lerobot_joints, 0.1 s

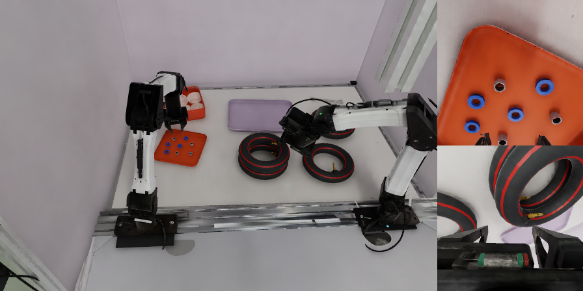R joints 61 92 67 -41 26 84, 242 -113 124, 54 9 -84, 36 87 33, 66. L joints -12 119 97 -66 0 -22, 399 316 74, 3 1 -100, 17 -99 0, 33. Camera -560 187 939, 71 -3 -71, -4 -100 0
{"right_j1.pos": 61.1, "right_j2.pos": 92.3, "right_j3.pos": 67.1, "right_j4.pos": -41.4, "right_j5.pos": 25.9, "right_j6.pos": 84.3, "right_grip.pos": 74, "left_j1.pos": -11.8, "left_j2.pos": 119.0, "left_j3.pos": 97.3, "left_j4.pos": -66.2, "left_j5.pos": -0.3, "left_j6.pos": -22.1, "left_grip.pos": 37}

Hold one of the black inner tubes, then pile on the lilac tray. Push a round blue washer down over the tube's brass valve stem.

{"right_j1.pos": 62.0, "right_j2.pos": 93.3, "right_j3.pos": 69.1, "right_j4.pos": -43.3, "right_j5.pos": 28.9, "right_j6.pos": 86.9, "right_grip.pos": 72, "left_j1.pos": -12.5, "left_j2.pos": 120.0, "left_j3.pos": 99.9, "left_j4.pos": -70.3, "left_j5.pos": 0.2, "left_j6.pos": -20.6, "left_grip.pos": 36}
